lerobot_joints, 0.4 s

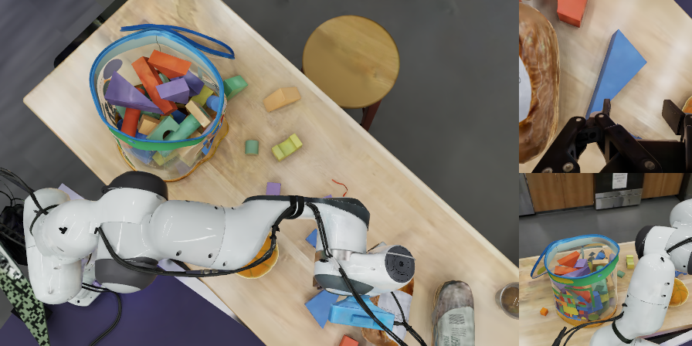R joints -46 30 -20 -84 0 101 -90, 584 257 116, -12 -27 -96, -90 -38 22, 65. Camera 421 216 1436, -10 14 -99, 85 53 -1
{"j1.pos": -46.5, "j2.pos": 30.4, "j3.pos": -20.5, "j4.pos": -84.0, "j5.pos": 0.1, "j6.pos": 100.5, "j7.pos": -90.0, "grip.pos": 73}

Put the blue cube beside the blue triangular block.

{"j1.pos": -47.8, "j2.pos": 16.5, "j3.pos": -11.7, "j4.pos": -100.8, "j5.pos": 1.7, "j6.pos": 114.6, "j7.pos": -125.9, "grip.pos": 73}
